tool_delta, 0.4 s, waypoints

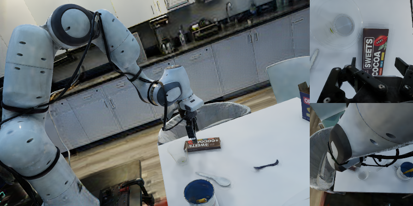R 3 552 810, -1 100 1, 24 0 97, 88. Camera 615, -13 38 92, 94 33 0

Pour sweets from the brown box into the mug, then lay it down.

R498501502500499500500
